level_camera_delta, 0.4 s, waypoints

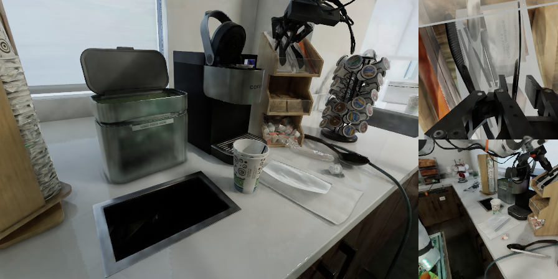R 251 -14 778, -8 80 60, -99 -11 0, 29. Camera 340, 2 41 91, 100 -5 0

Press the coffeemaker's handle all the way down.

R500502500499501499499
